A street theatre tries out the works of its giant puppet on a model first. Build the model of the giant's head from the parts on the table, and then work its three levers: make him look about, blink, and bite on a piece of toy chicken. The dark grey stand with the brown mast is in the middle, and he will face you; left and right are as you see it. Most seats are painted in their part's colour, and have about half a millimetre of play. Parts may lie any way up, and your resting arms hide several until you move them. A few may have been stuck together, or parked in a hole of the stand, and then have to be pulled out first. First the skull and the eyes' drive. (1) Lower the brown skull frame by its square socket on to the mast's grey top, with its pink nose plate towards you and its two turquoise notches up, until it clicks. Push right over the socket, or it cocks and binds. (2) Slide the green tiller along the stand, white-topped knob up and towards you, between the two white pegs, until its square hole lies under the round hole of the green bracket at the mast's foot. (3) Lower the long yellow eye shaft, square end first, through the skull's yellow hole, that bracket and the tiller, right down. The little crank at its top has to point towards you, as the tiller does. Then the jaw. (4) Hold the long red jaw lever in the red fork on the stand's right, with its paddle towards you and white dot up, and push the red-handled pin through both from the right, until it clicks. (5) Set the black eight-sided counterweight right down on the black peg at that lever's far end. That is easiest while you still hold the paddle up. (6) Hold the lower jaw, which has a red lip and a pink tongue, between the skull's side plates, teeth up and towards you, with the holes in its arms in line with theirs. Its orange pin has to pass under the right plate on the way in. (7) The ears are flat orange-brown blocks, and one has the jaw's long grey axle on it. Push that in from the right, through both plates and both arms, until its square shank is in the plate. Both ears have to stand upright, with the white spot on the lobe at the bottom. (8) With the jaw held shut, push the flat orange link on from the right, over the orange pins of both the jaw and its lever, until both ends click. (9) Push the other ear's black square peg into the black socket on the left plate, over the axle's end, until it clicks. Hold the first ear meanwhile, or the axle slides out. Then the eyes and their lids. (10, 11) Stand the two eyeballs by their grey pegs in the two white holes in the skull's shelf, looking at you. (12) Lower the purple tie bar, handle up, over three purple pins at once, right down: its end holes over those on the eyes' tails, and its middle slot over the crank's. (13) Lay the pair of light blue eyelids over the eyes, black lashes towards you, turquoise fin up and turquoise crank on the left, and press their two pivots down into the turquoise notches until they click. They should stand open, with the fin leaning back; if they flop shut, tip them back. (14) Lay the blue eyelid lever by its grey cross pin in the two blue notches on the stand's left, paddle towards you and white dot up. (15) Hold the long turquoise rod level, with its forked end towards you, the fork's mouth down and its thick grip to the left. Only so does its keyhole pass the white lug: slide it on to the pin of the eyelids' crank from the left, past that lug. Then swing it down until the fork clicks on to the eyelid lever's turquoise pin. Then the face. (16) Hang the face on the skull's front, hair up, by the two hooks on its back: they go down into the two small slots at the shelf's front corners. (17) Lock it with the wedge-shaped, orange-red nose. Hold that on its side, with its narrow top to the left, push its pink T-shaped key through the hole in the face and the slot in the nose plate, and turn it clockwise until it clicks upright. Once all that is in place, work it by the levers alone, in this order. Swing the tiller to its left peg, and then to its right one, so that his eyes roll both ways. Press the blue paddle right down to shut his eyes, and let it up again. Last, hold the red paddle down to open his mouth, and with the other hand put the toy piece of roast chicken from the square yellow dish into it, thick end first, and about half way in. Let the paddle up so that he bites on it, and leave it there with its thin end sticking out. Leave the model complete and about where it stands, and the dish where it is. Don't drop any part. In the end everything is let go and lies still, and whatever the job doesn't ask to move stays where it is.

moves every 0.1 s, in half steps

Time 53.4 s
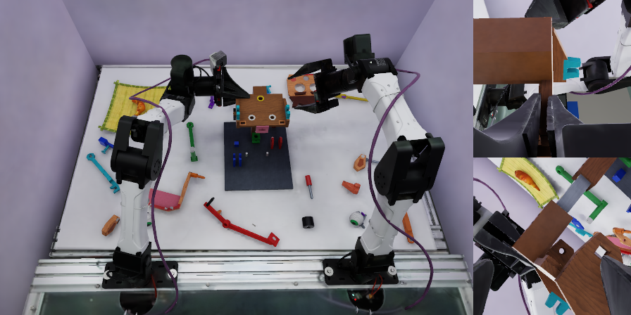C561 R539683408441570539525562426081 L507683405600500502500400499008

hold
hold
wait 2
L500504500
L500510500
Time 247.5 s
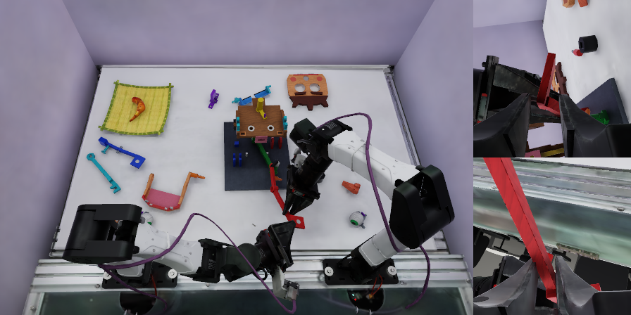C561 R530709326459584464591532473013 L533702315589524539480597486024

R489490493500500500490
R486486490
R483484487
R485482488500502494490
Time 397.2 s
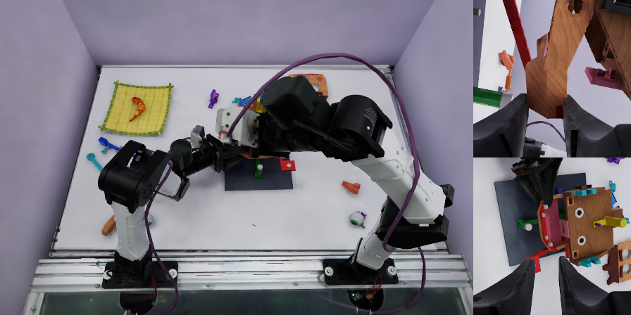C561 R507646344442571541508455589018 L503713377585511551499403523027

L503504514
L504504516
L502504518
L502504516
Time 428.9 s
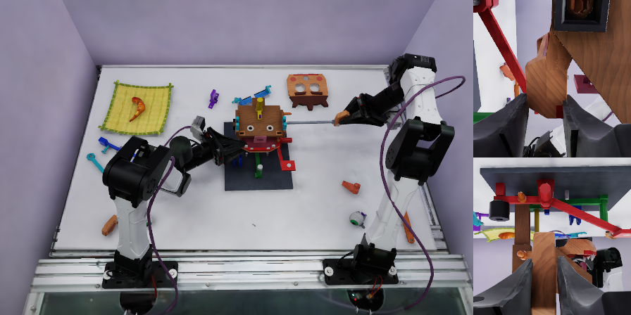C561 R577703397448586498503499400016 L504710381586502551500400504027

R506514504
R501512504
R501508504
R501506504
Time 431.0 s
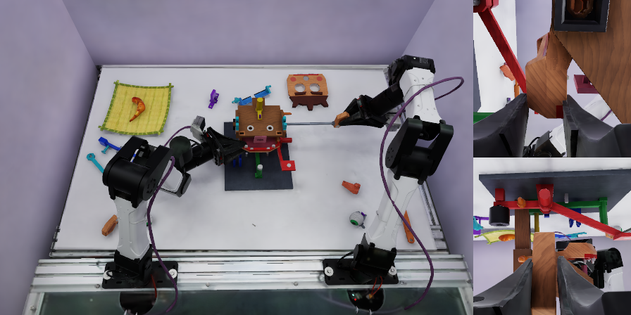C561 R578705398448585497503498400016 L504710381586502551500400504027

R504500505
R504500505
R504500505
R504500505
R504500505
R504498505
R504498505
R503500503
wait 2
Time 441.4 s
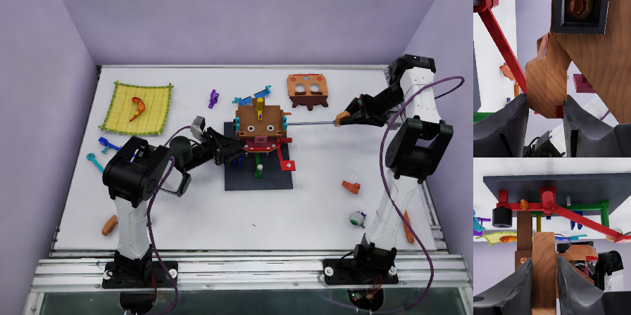C561 R578705398449586497503499400016 L504710381586502551500400504027

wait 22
R495500498
R491502499500502500490
R487502498
R480502499
R477502500
R477500500
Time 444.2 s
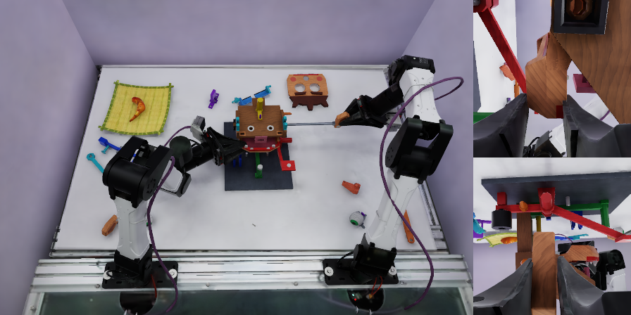C561 R578706398448586496502496400016 L504710381586502551500400504027

R473496501
R471494502506498500490
R479490507510498499490
R484486510512500498490
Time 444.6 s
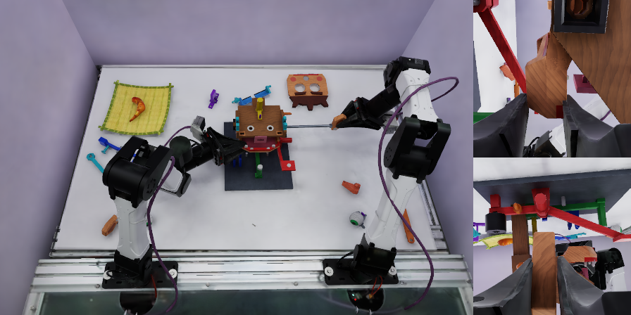C561 R576707397448585493502493400016 L504710381586502551500400504027

R484486510512500498490
R484486510512500498490
R484486510512500498490
R484486510513500500490
R487486511513500500490
R488488515515498499490
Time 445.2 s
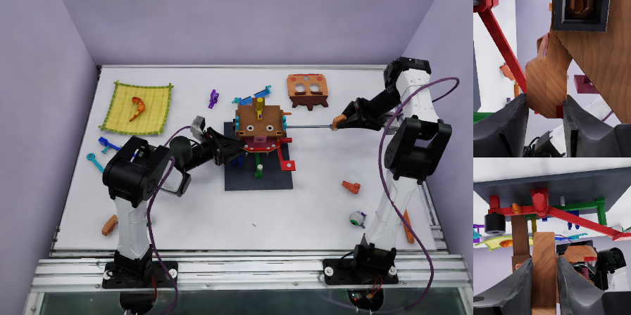C561 R576706396449586493500492400016 L504710381586502551500400504027

R487490517515496501490
R488494519514496503490
R500500500500500500490
R500500500500500500490
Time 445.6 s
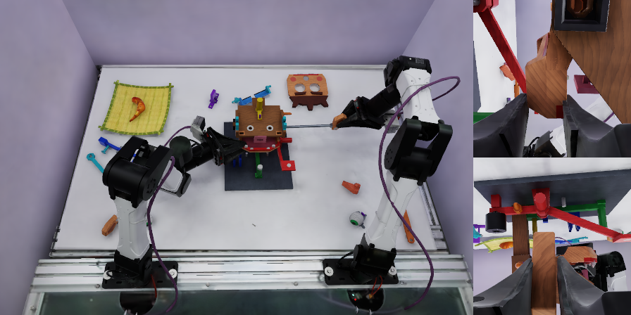C561 R576705396451587494501494400016 L504710381586502551500400504027

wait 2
R494498508506498504490
R491498516509498507490
R491498516510496509490
R486496515510496509490
R484494514508496512490
R482494515508496512490
R479492514508496512490
R478492514508496512490
R478492514508496512490
R482494515508496510490
R485496516510498509490
R489498517509498507490
R492500518510498505490
R492500518508498506490
R492500518508498506490
R492500518508498506490
R492500518508498506490
R492500518508498506490
R492500518510498505490
R492500518510498505490
R492500518508498506490
R498498513508498506490
R503498509506498504490
R506496506506498504490
R508496506504498505490
R512496510506498504490
R516494515508496506490
R519494517509496507490
R518496515509498507490
R519504510504500505490
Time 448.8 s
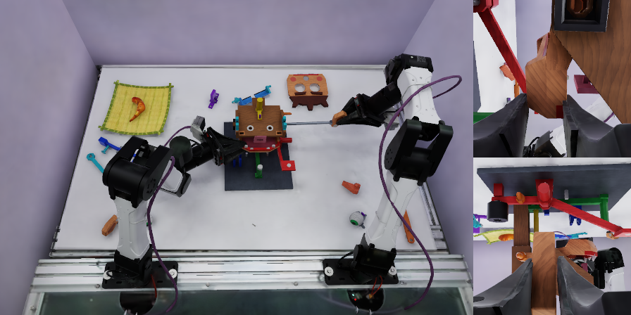C561 R575703397449586497502498400016 L504710381586502551500400504027

R522512509
R522512509
R522512509
R524512508
R520512508
R518512508
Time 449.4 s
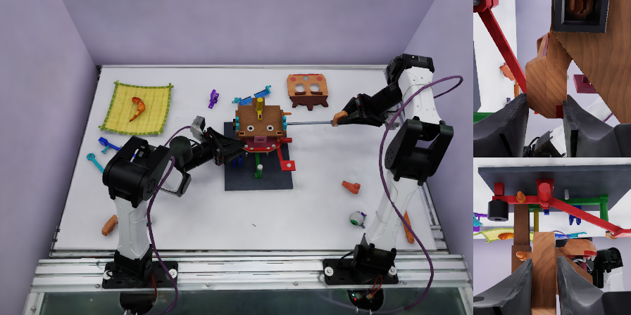C561 R576703397448585498503499400016 L504710381586502551500400504027

R513512506
R510512503
R507508502
R504506501
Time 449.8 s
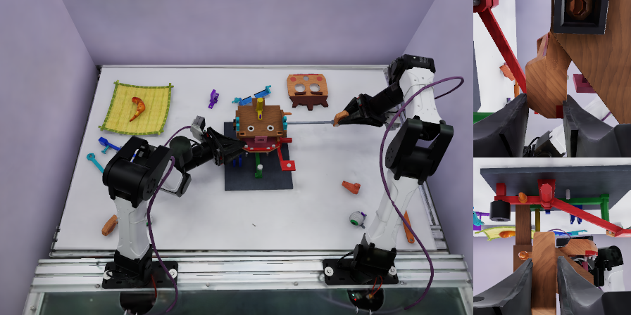C561 R577704398447585497503499400016 L504710381586502551500400504027

R505506502
R504506501
R504506501
R504506501
R504504501
R503504501
R503502501
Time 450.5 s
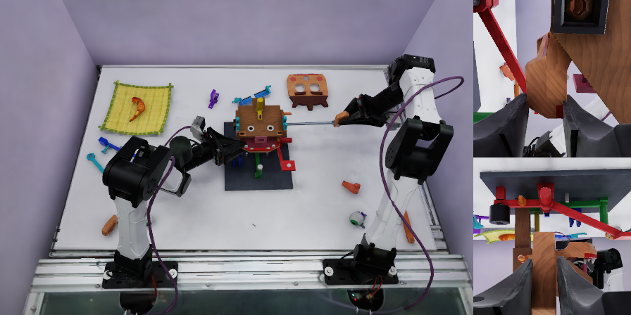C561 R577704398448586497503498400016 L504710381586502551500400504027

R501502502
hold
hold
hold
R499502504501500504490
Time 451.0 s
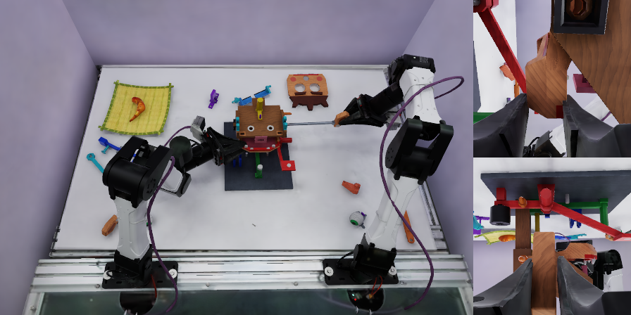C561 R577704398449586497503499400016 L504710381586502551500400504027

R498504505500502506490
R492502503500502506490
R490502501498500507490
R489502500498500507490
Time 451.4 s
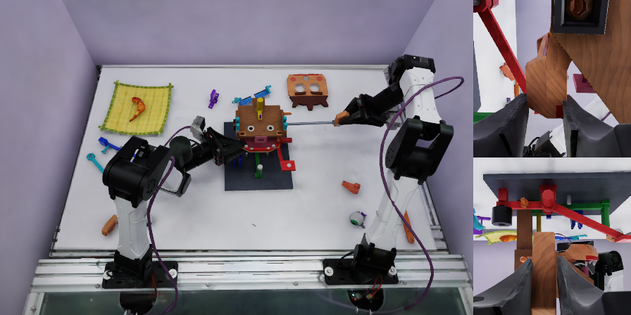C561 R578704398449586498503500400016 L504710381586502551500400504027

R489502500498500507490
R489502500498500507490
R489502500498500507490
R489502498498500507490
R489502500498500505490
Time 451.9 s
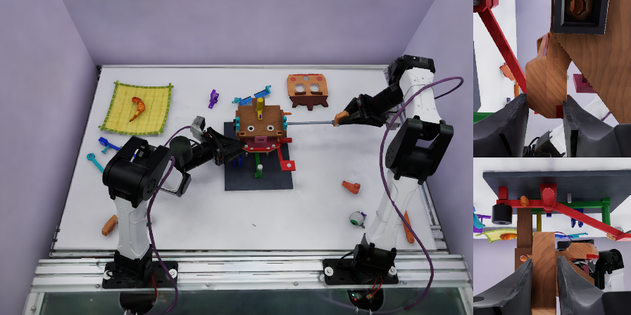C561 R577705398447585498503499400016 L504710381586502551500400504027

R493502498
R496500499
hold
hold
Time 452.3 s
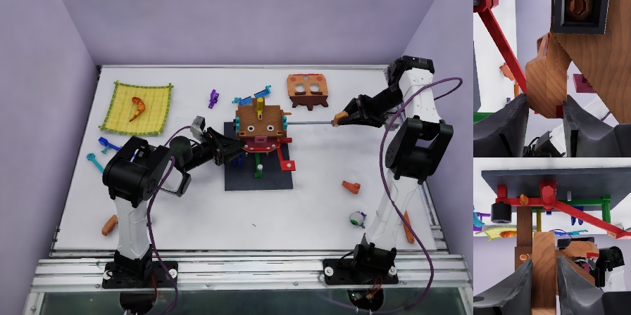C561 R577705398446584498503499400016 L504710381586502551500400504027

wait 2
R497498499
R496498499
R494498500
R491498499
R489498500
R487498498
R487496500
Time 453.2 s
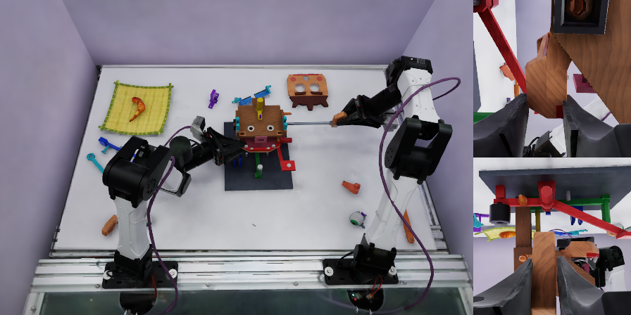C561 R576705398446584497503498400016 L504710381586502551500400504027

R487494500
R489492500
R494492500
R496490499
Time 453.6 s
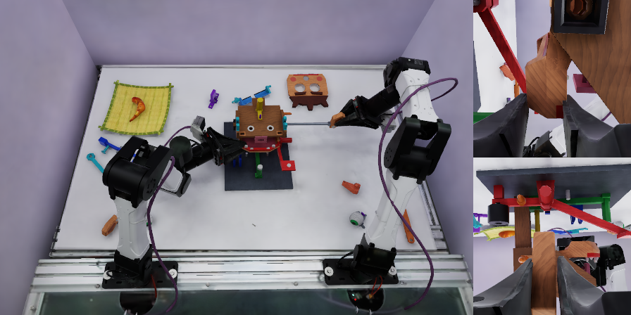C561 R575706398445584496502497400016 L504710381586502551500400504027

R496490501
R496490501
R498488501
R498490501
R498490501
R500490500
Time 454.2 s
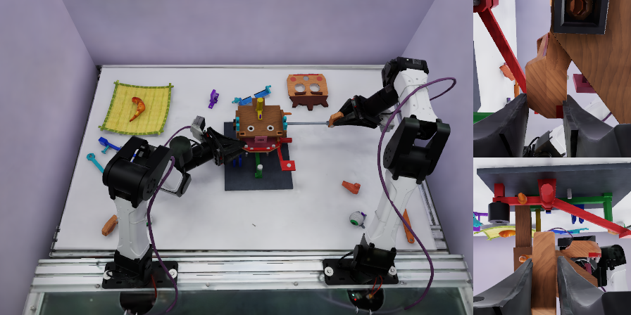C561 R573706398446584497503498400016 L504710381586502551500400504027

R506492498
R508494497
R508496497
R506500498
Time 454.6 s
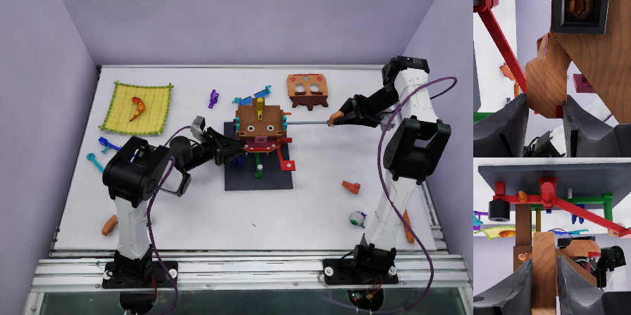C561 R573705398447584498503499400016 L504710381586502551500400504027

hold
hold
L500500500500498500490
L500500500501496502490
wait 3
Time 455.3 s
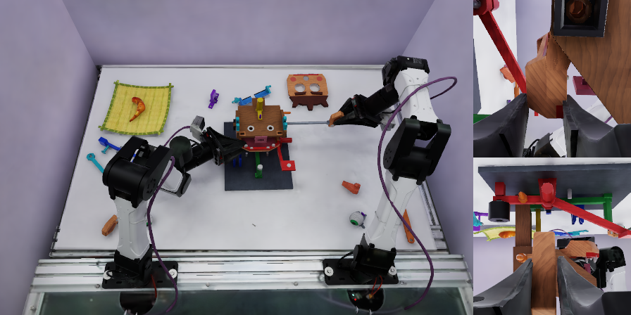C561 R573705398447585497503499400016 L504710381585502552500400504027

hold
hold
R494500500
R489500500
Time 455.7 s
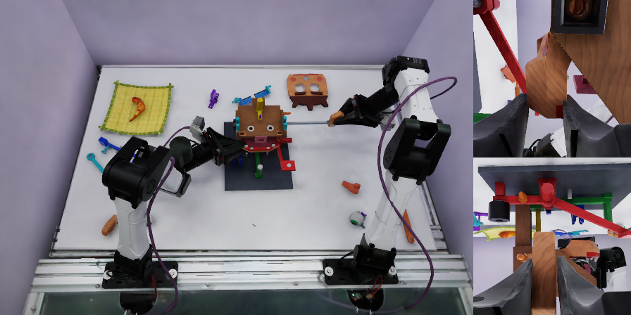C561 R573705398447585497503499400016 L504710381585502552500400504027

R487500500 L501500502
R483500500
R478500499
R478500499
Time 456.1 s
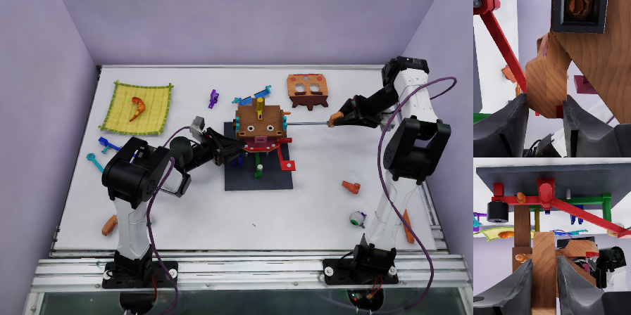C561 R573705398447584497503498400016 L504710381585503553501400504027

R475498502501502502490
R474496503
R475498502
R478496504
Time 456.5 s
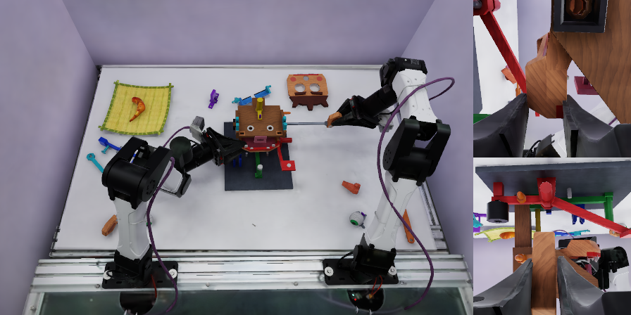C561 R572705398447585497502498400016 L504710381585503553501400504027

R482498502
R482498502
R482498502
R482498502
R484498502
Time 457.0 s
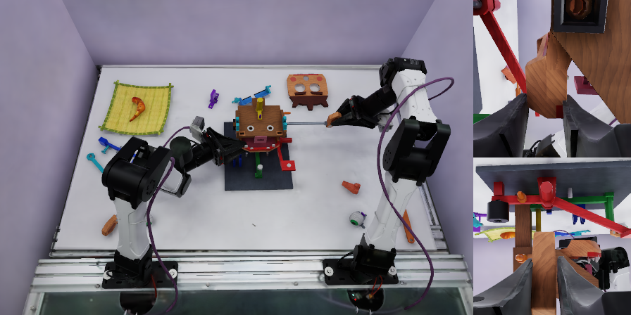C561 R572705398447585498501498400016 L504710381585503553501400504027

R484498504
R488498502
hold
R504498501
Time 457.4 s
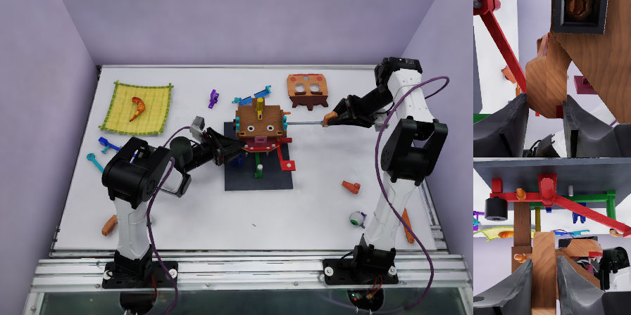C561 R569705398447585497502498400016 L504710381585503553501400504027

R506498500
R506498500
R504498499
hold
R496498499
R490498501
R486498503
R480498503
R478498504
R474498503501502504490
R469498503
R469498503
R472494504
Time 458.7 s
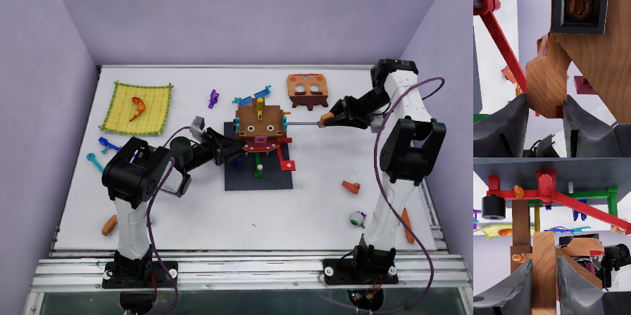C561 R566706398445584497502497400016 L504710381585503553501400504027

R472494504
R470494504
R472494504
R472494504
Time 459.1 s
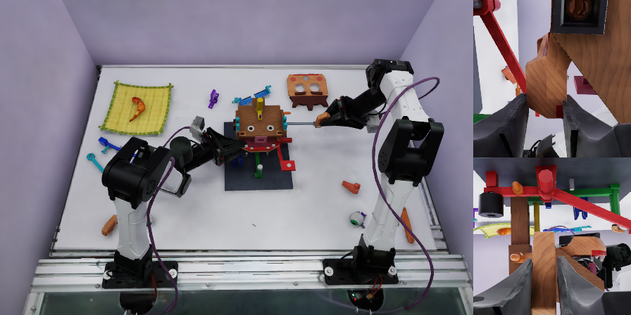C561 R563706398445584497502498400016 L504710381585503553501400504027

R472494504
R472494504
R472494504
R472494504
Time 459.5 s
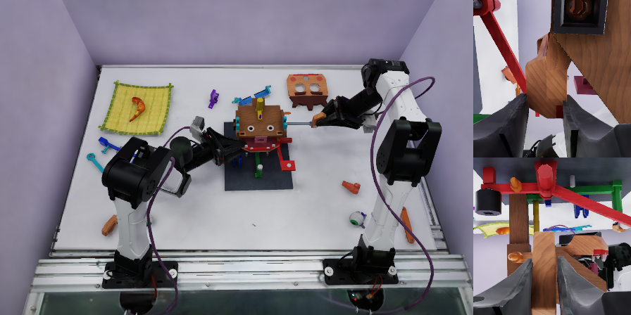C561 R560706398445584497502498400016 L504710381585503553501400504027

R472494504
R472496504
R472496504
R474496503
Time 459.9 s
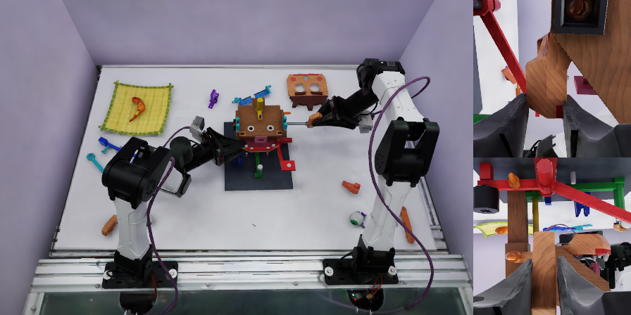C561 R557706398445584497502498400016 L504710381585503553501400504027

R474496503
R472496504502502499490
R472496504
R472496504
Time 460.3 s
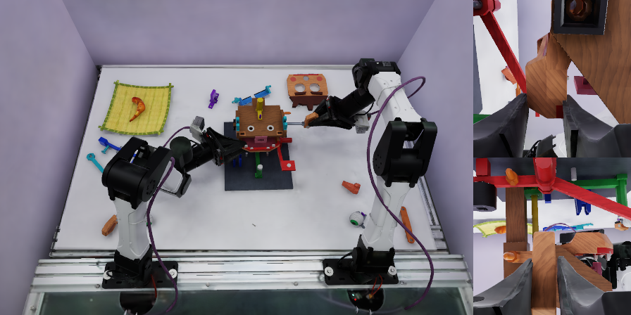C561 R554705398445583497502497400016 L504710381585503553501400504027

R472496504
R472496504
R472496504504500499490
R471496502
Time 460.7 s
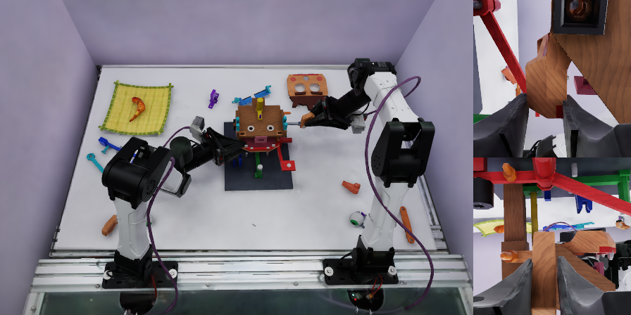C561 R552705397445583497501497400016 L504710381585503553501400504027

R475496501504498499490
R481496500
R485496501
R490496501
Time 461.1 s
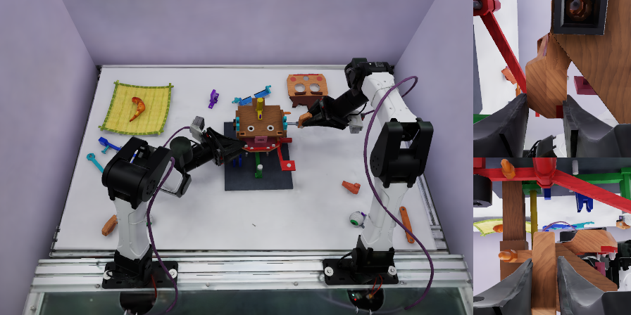C561 R550705397445583497502497400016 L504710381585503553501400504027

R490496501
R490496501
R490496501
R490496501
R494496500
hold
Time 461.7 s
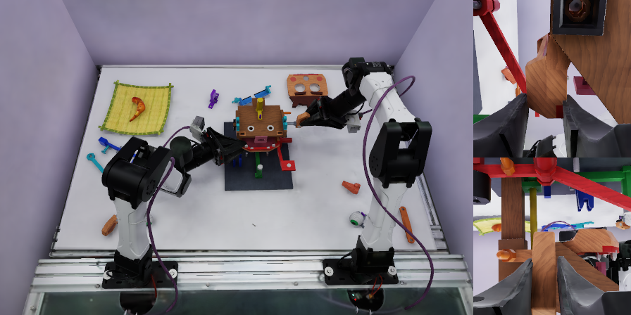C561 R548705398445583497502498400016 L504710381585503553501400504027

hold
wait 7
R501502497
R499500498
R497500497
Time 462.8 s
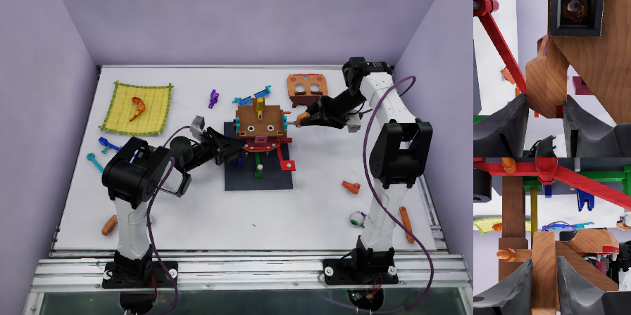C561 R548705398445584498502499400016 L504710381585502553501400503027

R497498497
R495498498497500497490 L501502497
R493498498 L501504497
R492498496499500496490 L501504497
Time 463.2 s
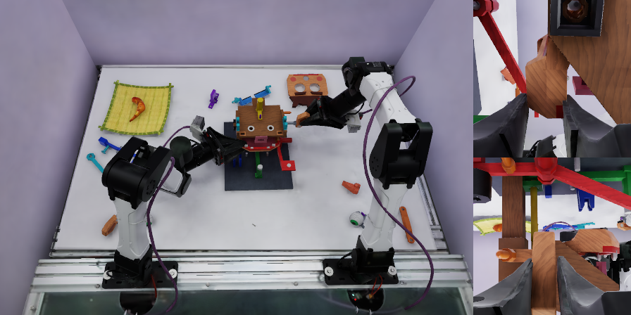C561 R548705398445584498502499400016 L504710381585502553501400503027

R492496496 L501504497
R493496498 L501502497
R493498498
R493498498
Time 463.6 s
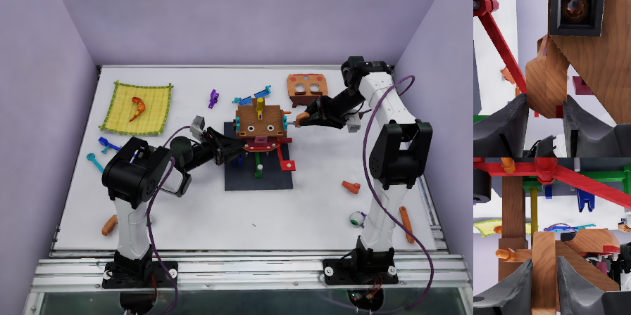C561 R548704397447584498501499400016 L504710381585502553501400503027

R496498499
R496498499
R496498499
hold
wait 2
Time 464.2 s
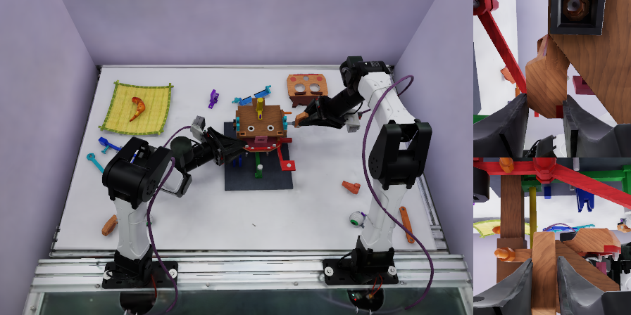C561 R547704397447585498502499400016 L504710381585502553501400503027

hold
hold
hold
hold
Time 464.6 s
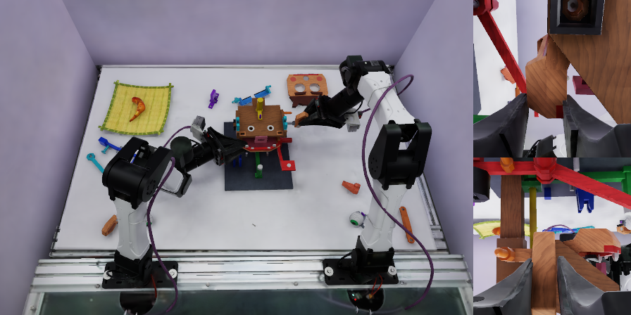C561 R547704397448585498502499400016 L504710381585502553501400503027

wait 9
R496500499
R491498499
R487498498
R482498498
R478500497
R474500499
R476500498
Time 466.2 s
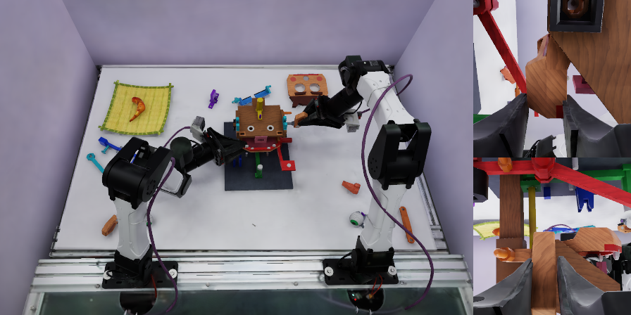C561 R546704397448585497501498400016 L504710381585502553501400503027

R478500499
R483500500
R485500499
R485500499
R485500499
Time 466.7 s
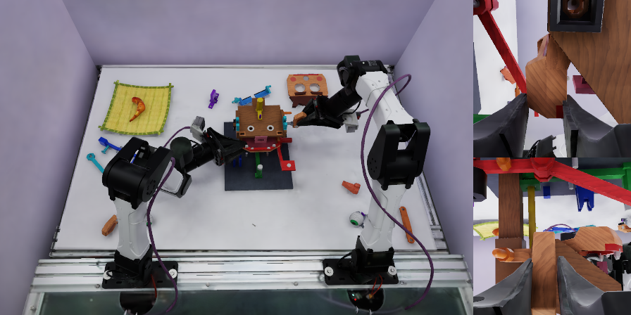C561 R545704397448585497501497400016 L504710381585502553501400503027

R485500499
R489500500
R493500498
hold
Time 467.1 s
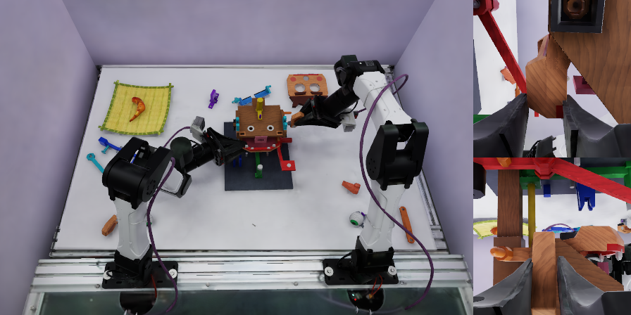C561 R544704397448585498502499400016 L504710381585502553501400503027

hold
hold
R503498497
R503496497
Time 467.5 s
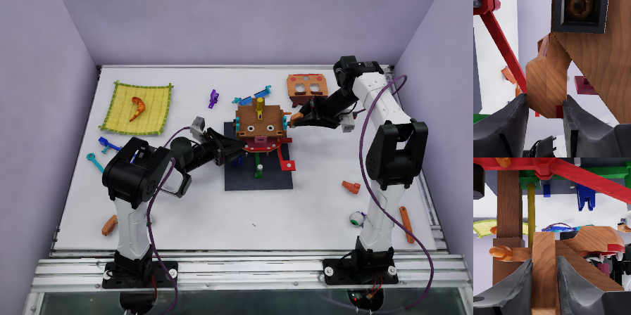C561 R543705397447585498502499400016 L504710381585503553501400504027

R503496497
R503494497
R503494497
R503494497
R503494497
R503494497
R504494499
R504496499
R502496499
hold
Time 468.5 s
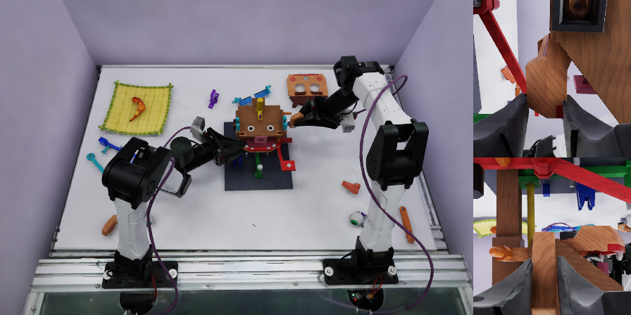C561 R543704397447585498502498400016 L504710381585503553501400504027

hold
L499498498
hold
L497498497
L497496497
L497494497
L498494494
L500500500
hold
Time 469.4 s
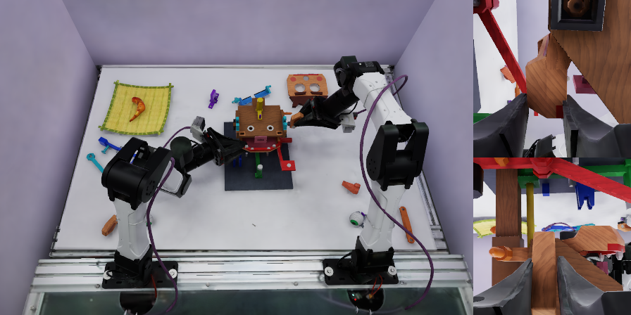C561 R543704397447585497502498400016 L504710380585503553501400504027

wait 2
R496500501
R490500501500498500490
R484500502
R480500503
R480502503
R480502503
R480502503
R480502503
R480502503
R480502503
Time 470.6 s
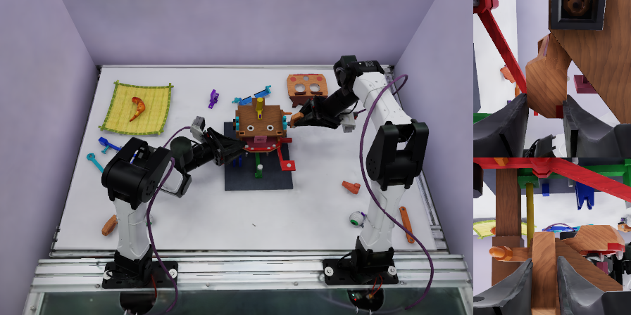C561 R543704397447585497501498400016 L504710380585503553501400504027

R482502502
R500500500500500500490
hold
hold
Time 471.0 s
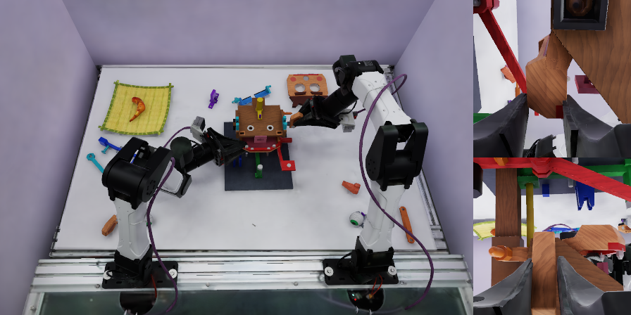C561 R543704397448585497501498400016 L504710380585503553501400504027

hold
R501502502
hold
R501504504
R501506504
R501506504
R500500500
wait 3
R501502502
hold
R499504503
R499506504
R499506504
R499508504
R500510506
R500510506
R500510506
R500510506
R500510506
R500510506
R500510506
R500510506
R500500500
R500500500500500500490
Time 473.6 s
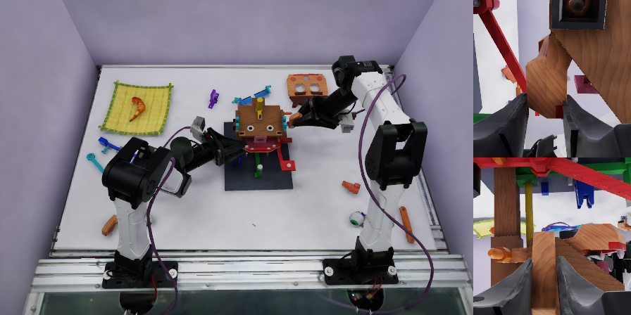C561 R542704397447585496502497400016 L504710380585503553501400503027

hold
hold
R497498499503498501490
R493496498505498502490
R489494498503496503490
R484492497504496505490
R482490496505496507490
R479490495503496508490
R479490495503496508490
R481490494503496508490
R488494496501498504490
R492496496
R497500497502500499490
R504502499501500497490
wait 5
R497500499
R492500501
R492500501
R494500500
R494500500
R494500500
R494500500
R494500500
